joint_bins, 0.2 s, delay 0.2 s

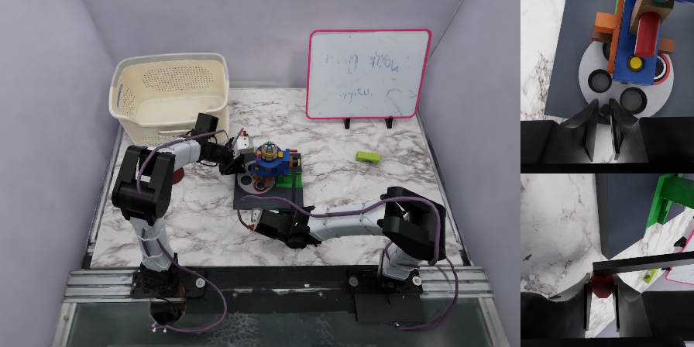R joints 73 97 50 -29 38 -20, 191 -79 45, 63 -3 -78, 78 -4 63, 24. L joints -17 108 63 -16 48 52, 357 97 53, 10 -80 -59, -99 -14 1, 16. Camera -168 55 940, 49 -1 -87, -1 -100 1

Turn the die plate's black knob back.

128 128 128 128 128 128 0 128 129 129 127 128 128 26
